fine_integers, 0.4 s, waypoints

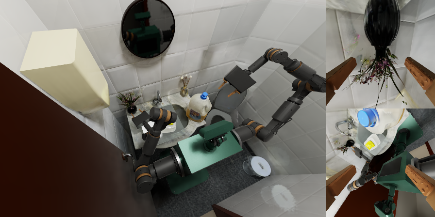R 256 -243 476, -1 57 -82, -77 -53 -36, 72. L 518 338 133, 95 28 -17, -28 96 -1, 71. Camera -57 300 1071, 48 -19 -86, -36 -93 0
25593,-24272,47567,-23284,10893,3531,7200,51818,33843,13308,-2571,17262,2037,7056

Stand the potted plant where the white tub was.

25592,-24270,47564,-23284,10891,3535,7200,60225,36457,13011,-2554,17217,2130,7152
